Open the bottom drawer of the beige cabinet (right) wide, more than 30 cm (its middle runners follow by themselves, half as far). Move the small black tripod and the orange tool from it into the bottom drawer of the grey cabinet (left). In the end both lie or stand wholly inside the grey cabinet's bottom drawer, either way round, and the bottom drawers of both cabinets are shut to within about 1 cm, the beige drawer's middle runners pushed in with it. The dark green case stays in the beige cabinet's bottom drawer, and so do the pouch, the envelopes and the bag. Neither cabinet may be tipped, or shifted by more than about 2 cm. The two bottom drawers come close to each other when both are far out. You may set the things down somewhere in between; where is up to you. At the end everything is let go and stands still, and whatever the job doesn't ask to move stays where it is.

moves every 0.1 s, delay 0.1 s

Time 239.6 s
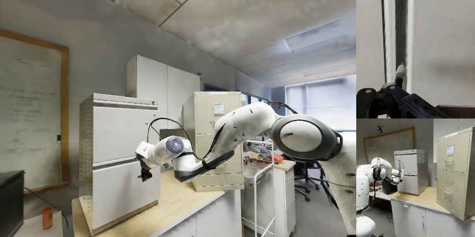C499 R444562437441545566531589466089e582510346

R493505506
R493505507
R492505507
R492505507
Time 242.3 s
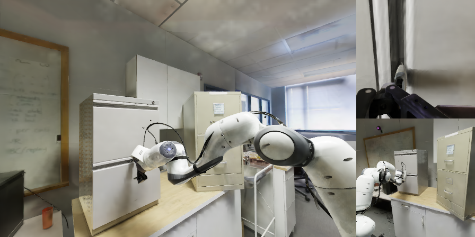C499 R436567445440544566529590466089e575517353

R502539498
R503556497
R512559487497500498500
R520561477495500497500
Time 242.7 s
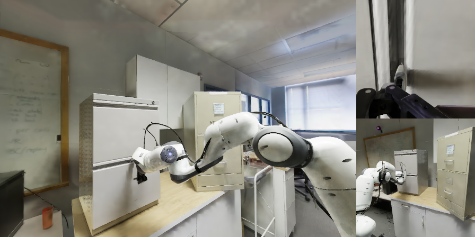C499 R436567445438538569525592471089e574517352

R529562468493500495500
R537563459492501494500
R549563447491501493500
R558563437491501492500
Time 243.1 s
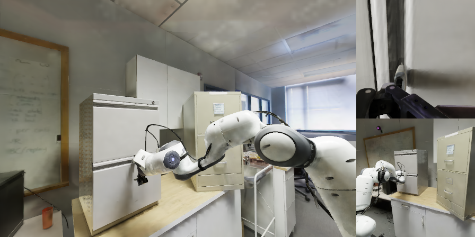C499 R439567442436535569522594473089e577514349

R566563428491501492500
R572563423491501492500
R576563419492501491500
R577563417492502491500
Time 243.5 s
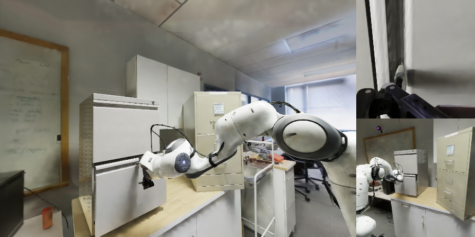C499 R450567430436535568522594472089e586507340

R578563416492502491500
R578563416492501491500
R578563417493501491500
R578563417493500492500
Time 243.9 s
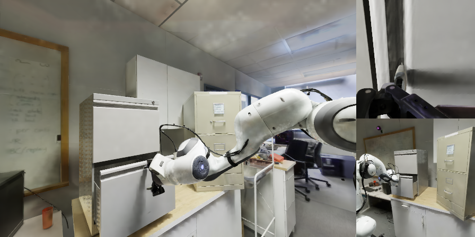C499 R464567414437536568522593471089e599501327

R578563418493500492500
R578563418493500492500
R573563423494501491500
R569563428493501491500
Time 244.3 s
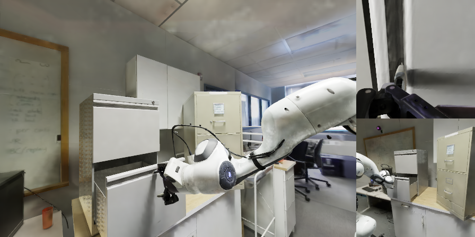C499 R478567399436536568522593471089e613499314

R558563440493501491500
R549563450494500490500
R538563462494500490500
R530563471494500490500
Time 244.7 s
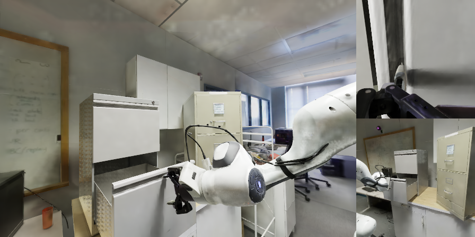C499 R487567389436535569520594471089e623501305

R525563477493500490500
R522563480493501490500
R521563481493501490500
R521563481493501490500
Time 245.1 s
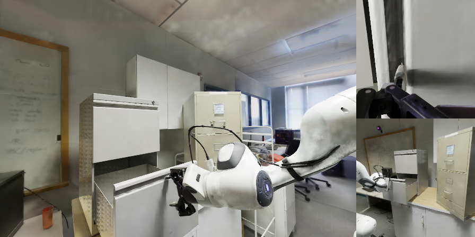C499 R488567387436535569520594472089e625501303

R521563481493501490500
R521563481493501490500
R519551482493501490500
R518540484493501490500
R516519486493500490500
R513497488494499491500
R523486484494501491500
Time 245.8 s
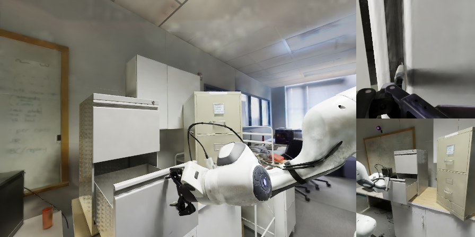C499 R489566386438541567524591466089e627502302

R529482484497503493500
R546467480497507493500
R545450488493515490500
R542439497487523486500
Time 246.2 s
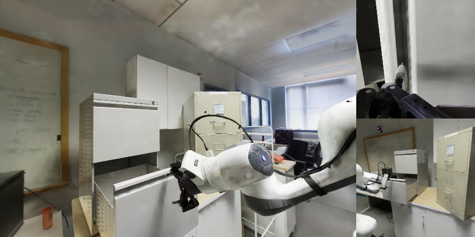C499 R494558383445549567526587458089e634504300

R534442507481526483500
R521446518477527482500
R512461544476525483500
R503474565476522484500
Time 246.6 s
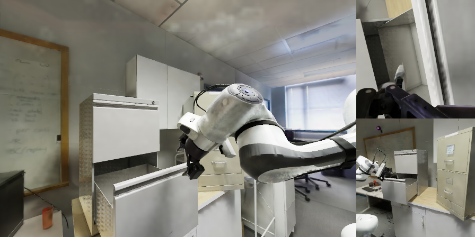C499 R505537387470566569519575436089e637505305

R500492583478518486500
R500502592480514488500
R508511592483511490500
R515514587485508492500
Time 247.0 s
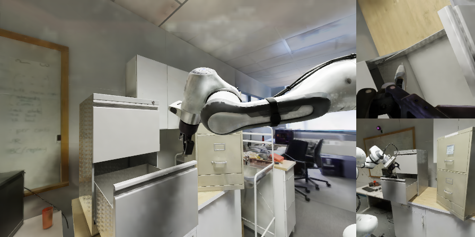C499 R507533415488579560510561422089e621500315

R527518580487506493500
R535520574488504494500
R545525566489502495500
R551529560490500497500
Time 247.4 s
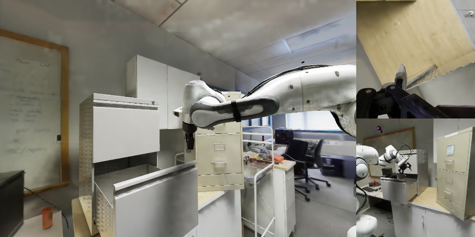C499 R518538441497584554505554416089e610499325

R556533555492498498500
R558536553494496499500
R559539550495495500500
R560542548495495500500
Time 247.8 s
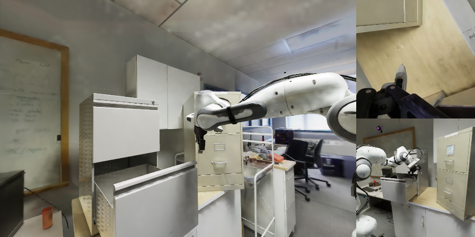C499 R538546462500586551505551414089e608500330

R560544547495495500500
R560543547496495500500
R559543548496495501500
R558543549496496501500
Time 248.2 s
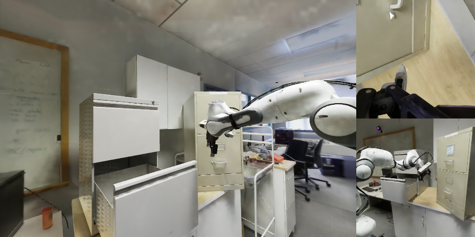C499 R559556479500587549505549413089e607501336

R556542548496496501500
R553539549496496501500
R543532544497496501500
R535527540497496500500
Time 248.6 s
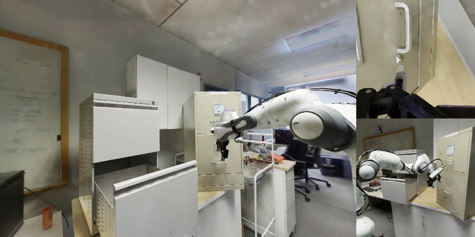C499 R579567493499588547505547412089e605503344

R521520530498496500500
R511514521498496501500
R501509512498496501500
R497505505498496502500
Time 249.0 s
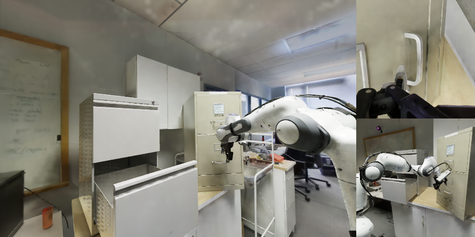C499 R586572501501589546506546412089e602506350

R494504501498496502500
R494504499498496502500
R495505498498496502500
R495505497498497502500
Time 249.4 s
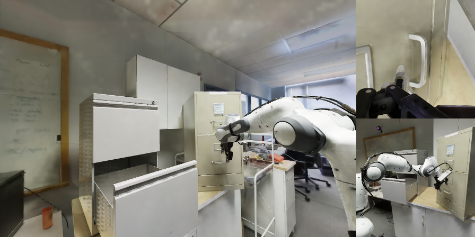C499 R586572502500588547507547412089e602507352

R496505497498497502500
R497504497
R498503497
R499501497
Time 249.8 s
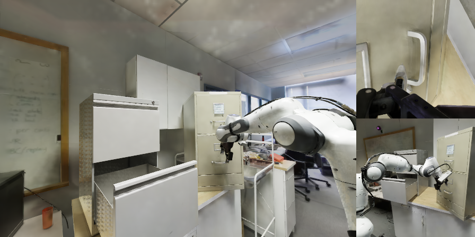C499 R585573502497589546508546412089e602507352

R499500497
R499500497
R500500498
hold
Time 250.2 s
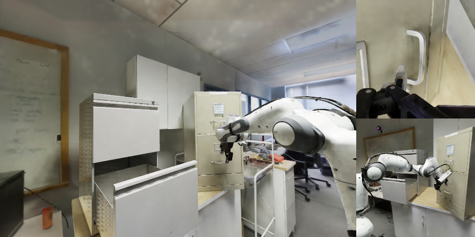C499 R585573502497589545509545411089e602507352

hold
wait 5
R497507504500501500500
R495515508
R493525512500502500500
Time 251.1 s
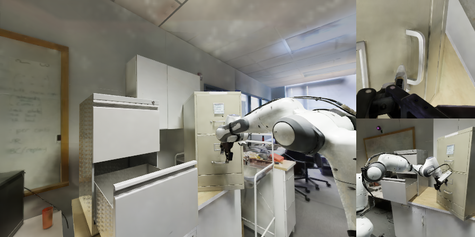C499 R585573501497589545508545411089e601507353

R494532515
R496533515
R498531515503502499500
R499528513503502500500
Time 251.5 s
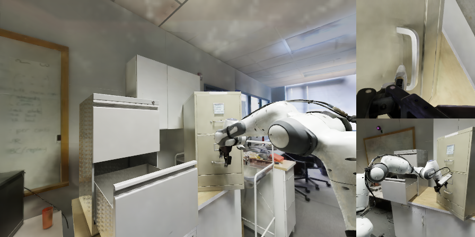C499 R583582503498591542508542410089e600509356

R500527510503502500500
R500525507503502500500
R500522505503501500500
R500515502504501501500
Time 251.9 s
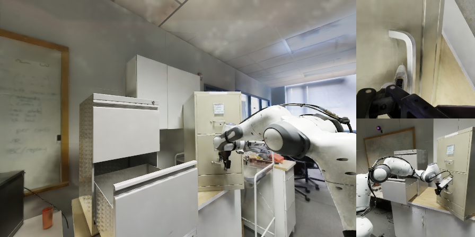C499 R583589505499591542508542410089e598511358

R500509500504501501500
R501506495503501501500
R501505490
R501505483
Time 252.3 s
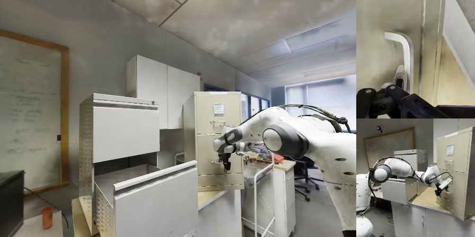C499 R583591505499590544508544410089e598511359

R502505476
R503505466
R503505456499501500500
R504505445
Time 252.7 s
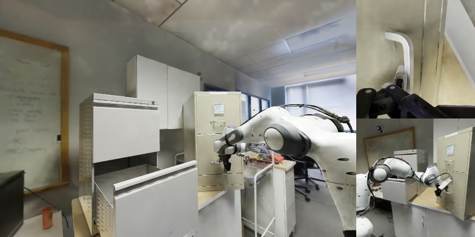C499 R583591504498589546508546412089e599509356

R505505437497501500500
R505505430497501501500
R506506424497501501500
R505506436
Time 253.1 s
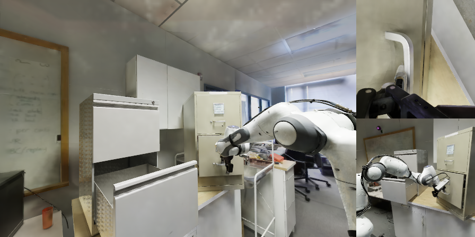C499 R584591494500590545508544411089e603506349

R505506434
R505507433
R504507439498500501500
R504507435
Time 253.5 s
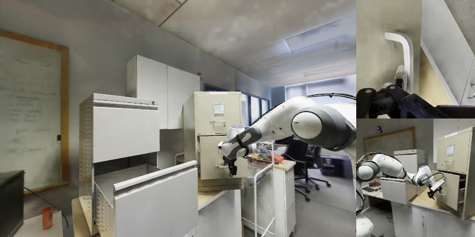C499 R585590482500590543508543410089e609502340

R505508432
R504508436
R504508432
R505508429498501502500
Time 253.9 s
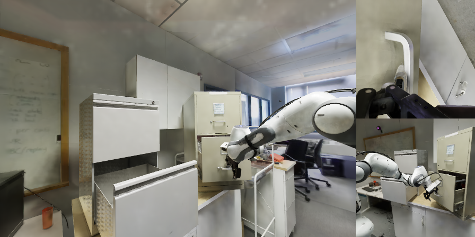C499 R586590470500590543508543410089e615500330

R504509434498501502500
R505509431497500502500
R505509428497500501500
R505509433497500500500
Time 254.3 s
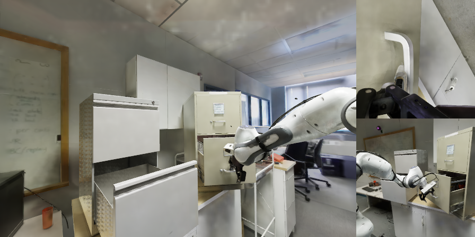C499 R587590459499591542507542410089e621500320

R505510430497501500500
R505510427497501500500
R505510433497501500500
R505511430497500500500
